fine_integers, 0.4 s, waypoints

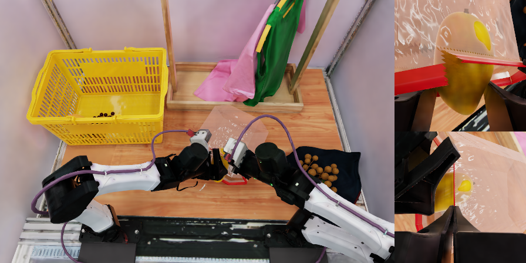R 202 -89 170, 55 69 -47, 83 -45 32, 1. L 196 -48 102, 52 -62 -59, -31 -78 54, 60. Camera -167 0 971, 51 3 -86, 3 -100 -1
20200,-8950,16970,-20042,-14696,-14455,139,19639,-4821,10156,23308,-1608,8206,6028

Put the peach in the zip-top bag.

20006,-9074,16781,-20071,-14528,-14404,0,20115,-5012,9730,23321,-1727,8493,4878
